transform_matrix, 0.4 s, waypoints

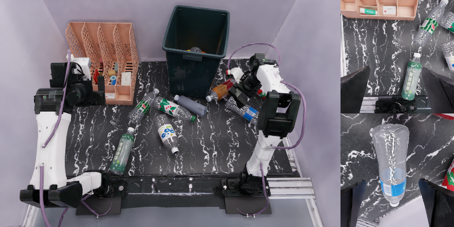R 401 -345 104, 17 19 -97, 74 -67 0, 88. L 266 307 315, 70 1 -71, 1 -100 0, 88. Camera -178 13 947, 51 0 -86, 0 -100 0
right matrix: 0.645 0.744 0.172 0.401 0.721 -0.668 0.187 -0.345 0.254 0.004 -0.967 0.104; gripper: 0.088
left matrix: 0.712 0.012 0.702 0.266 0.009 -1.000 0.009 0.307 0.702 0.000 -0.713 0.315; gripper: 0.088

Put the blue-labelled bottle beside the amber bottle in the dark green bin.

right matrix: 0.635 0.753 0.174 0.411 0.728 -0.658 0.194 -0.333 0.260 0.003 -0.966 0.031; gripper: 0.089
left matrix: 0.712 0.012 0.702 0.266 0.009 -1.000 0.008 0.307 0.702 0.000 -0.712 0.315; gripper: 0.089
